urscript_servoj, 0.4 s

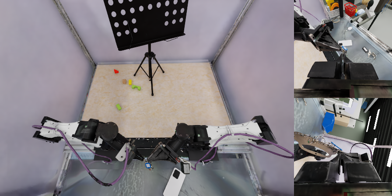R joints 90 53 32 12 -47 -111, -95 21 283, -73 68 -9, -22 -10 97, 3. L joints -96 40 51 -32 26 13, -90 65 288, -53 -79 -31, -82 57 -5, 2. Camera -111 19 860, 48 3 -87, 0 -100 -4
servoj([1.5640, 0.9233, 0.5545, 0.2042, -0.8137, -1.9287]) # right
rq_move(246) # right
servoj([-1.6823, 0.6987, 0.8945, -0.5600, 0.4512, 0.2214]) # left
rq_move(249) # left

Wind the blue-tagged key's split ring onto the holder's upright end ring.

servoj([1.5911, 0.8598, 0.5467, 0.2143, -0.7455, -1.9129]) # right
rq_move(255) # right
servoj([-1.7401, 0.6964, 0.9110, -0.5207, 0.3579, 0.2103]) # left
rq_move(255) # left
